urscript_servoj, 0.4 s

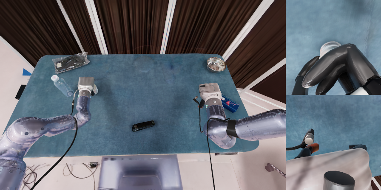R joints 69 -71 -1 -110 8 79 -52, 439 -319 130, 7 -1 -100, 97 -21 7, 73, tips 1 82 133, -7 143 150, -15 76 83, -32 81 78, -49 78 72. L joints -65 -101 -5 -48 8 48 47, 571 291 30, 19 -12 -97, 98 11 18, 52, tips 8 87 126, 24 132 145, 24 81 83, 41 86 74, 58 82 68. Camera 146 -1 725, 48 -2 -88, -3 -100 1
servoj([1.2125, -1.2341, -0.0211, -1.9267, 0.1325, 1.3836, -0.9113]) # right
rq_move(58) # right
set_thumb([0.001, 0.082, 0.133]) # right
set_index([-0.007, 0.143, 0.150]) # right
set_middle([-0.015, 0.076, 0.083]) # right
set_ring([-0.032, 0.081, 0.078]) # right
set_little([-0.049, 0.078, 0.072]) # right
servoj([-1.1424, -1.7570, -0.0929, -0.8295, 0.1323, 0.8323, 0.8137]) # left
rq_move(115) # left
set_thumb([0.008, 0.087, 0.126]) # left
set_index([0.024, 0.132, 0.145]) # left
set_middle([0.024, 0.081, 0.083]) # left
set_ring([0.041, 0.086, 0.074]) # left
set_little([0.058, 0.082, 0.068]) # left

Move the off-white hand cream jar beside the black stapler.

rq_move(43) # right
set_thumb([0.001, 0.083, 0.132]) # right
set_index([-0.007, 0.142, 0.150]) # right
servoj([-1.1442, -1.7501, -0.0942, -0.8410, 0.1244, 0.8413, 0.8196]) # left
rq_move(241) # left
